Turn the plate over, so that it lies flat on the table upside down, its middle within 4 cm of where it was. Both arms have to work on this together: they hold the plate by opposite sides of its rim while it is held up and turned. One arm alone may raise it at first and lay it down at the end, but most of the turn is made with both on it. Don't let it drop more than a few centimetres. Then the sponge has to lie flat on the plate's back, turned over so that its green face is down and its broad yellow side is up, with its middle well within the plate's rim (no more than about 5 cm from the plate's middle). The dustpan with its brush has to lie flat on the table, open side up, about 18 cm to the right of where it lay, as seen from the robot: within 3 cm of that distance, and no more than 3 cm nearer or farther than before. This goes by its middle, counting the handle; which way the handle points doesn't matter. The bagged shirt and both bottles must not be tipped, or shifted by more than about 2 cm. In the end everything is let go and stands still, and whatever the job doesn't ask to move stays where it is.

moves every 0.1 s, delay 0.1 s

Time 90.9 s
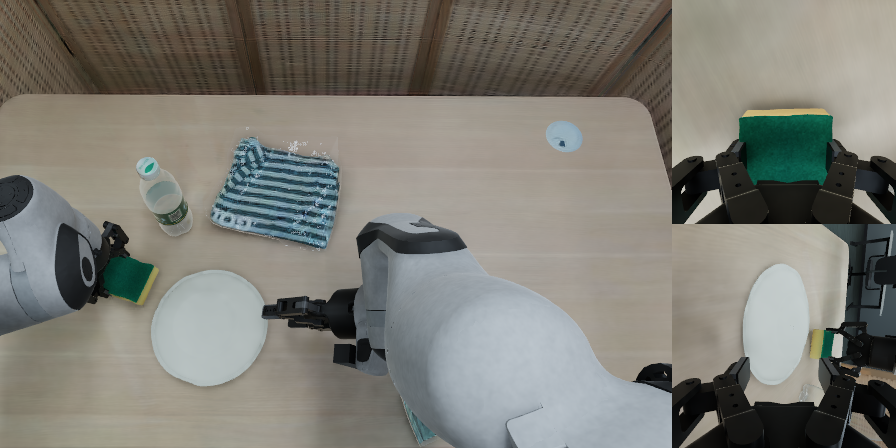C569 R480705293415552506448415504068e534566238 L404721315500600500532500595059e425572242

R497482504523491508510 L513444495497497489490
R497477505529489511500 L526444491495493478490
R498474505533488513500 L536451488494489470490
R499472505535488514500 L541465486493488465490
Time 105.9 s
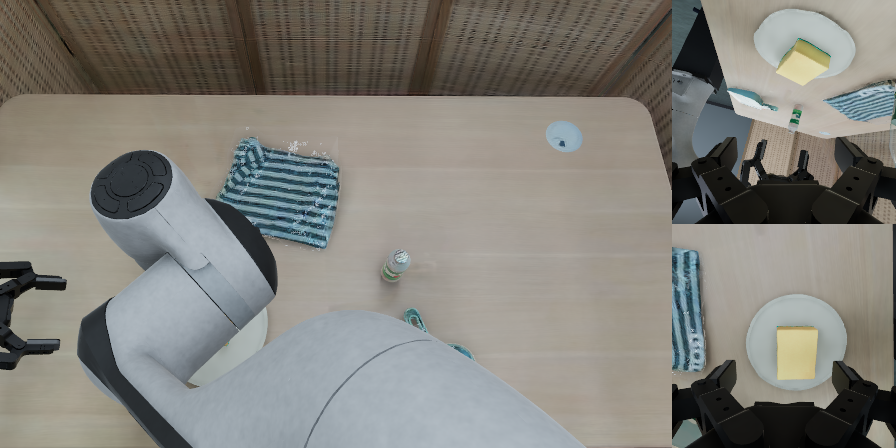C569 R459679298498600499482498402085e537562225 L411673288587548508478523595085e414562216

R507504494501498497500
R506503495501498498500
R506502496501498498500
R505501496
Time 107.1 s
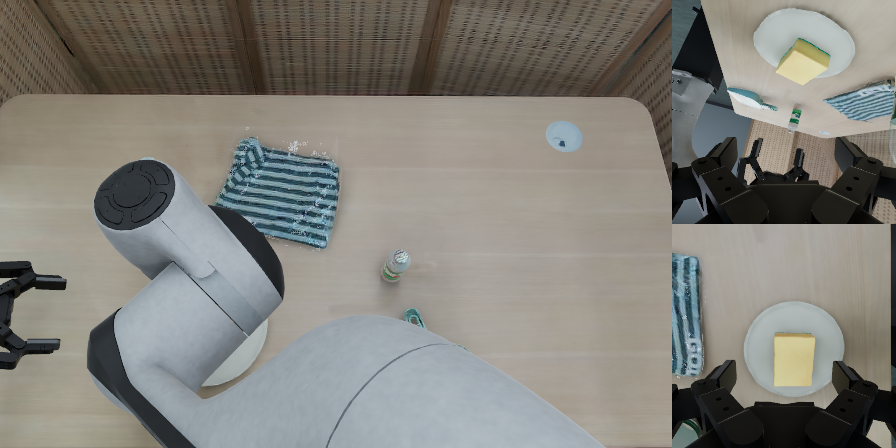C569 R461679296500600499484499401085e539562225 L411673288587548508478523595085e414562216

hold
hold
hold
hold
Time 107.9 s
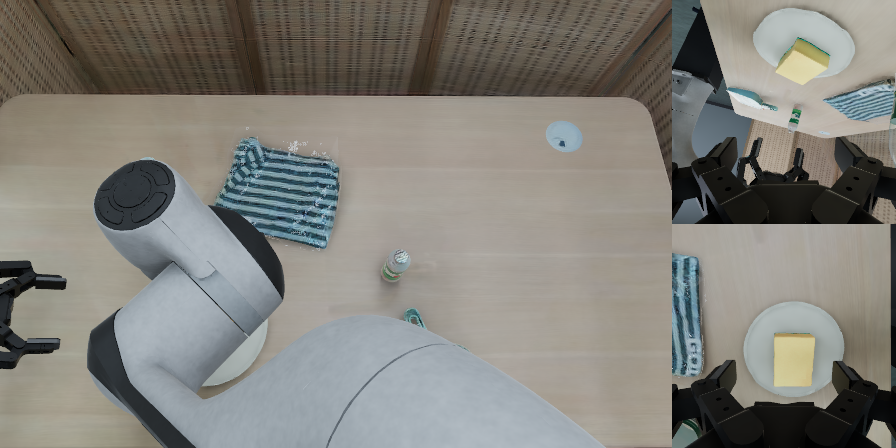C569 R461679296500600499484499401085e539562225 L411673288587548508478523595085e414562216

hold
hold
hold
hold
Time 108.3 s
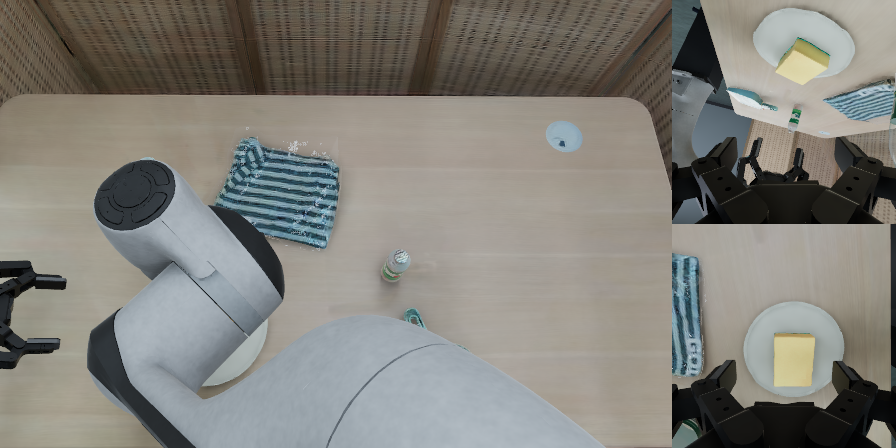C569 R461679296500600499484499401085e539562225 L411673288587548508478523595085e414562216

done
